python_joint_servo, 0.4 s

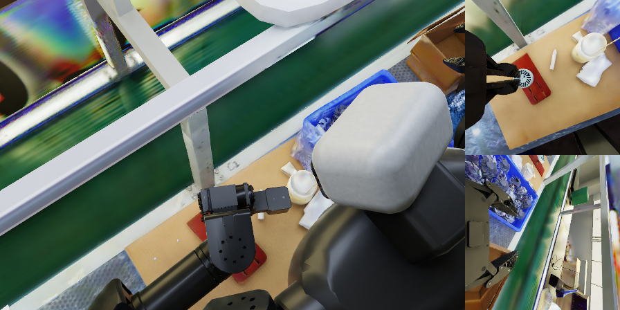R joints 18 -22 -67 -109 4 27 96, 269 -557 230, 73 38 -57, 47 -88 1, 92. L joints -38 47 -83 -140 -63 61 -104, 246 123 100, 0 1 -100, -88 47 0, 3. Camera 40 251 1127, 31 -23 -92, -59 -81 0
right.servo_j([0.313, -0.381, -1.173, -1.910, 0.077, 0.479, 1.681])
right.gripper.move(0.092)
left.servo_j([-0.671, 0.817, -1.448, -2.440, -1.102, 1.064, -1.807])
left.gripper.move(0.003)

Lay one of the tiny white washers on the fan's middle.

left.servo_j([-0.692, 0.816, -1.501, -2.423, -1.059, 1.090, -1.738])
left.gripper.move(0.001)
